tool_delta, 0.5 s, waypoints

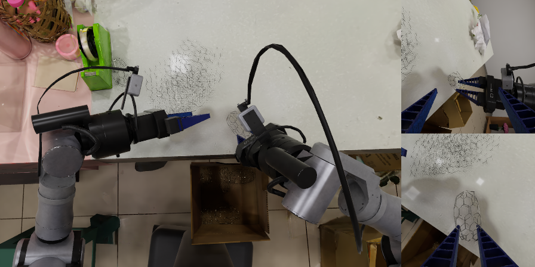R 108 741 118, -33 83 45, 82 2 57, 30. L -10 654 146, 90 29 32, 37 -90 -24, 103. Camera 808, 0 99 16, 100 0 0

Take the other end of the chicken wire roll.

R558495480528542468486
